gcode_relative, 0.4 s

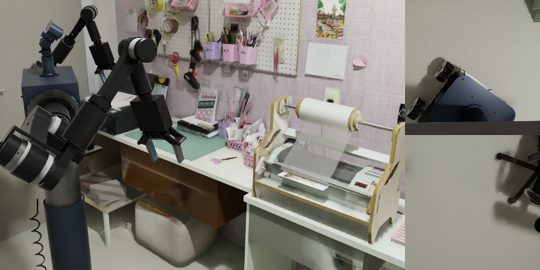R 349 -494 418, 28 0 -96, 62 -76 19, 84. L 345 494 426, 28 -1 -96, 62 -76 19, 84. Base. Camera 39 -1659 939, 32 88 -34, 94 -34 0

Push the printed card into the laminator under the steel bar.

M100 (base) 20.6 2.4 -1.3
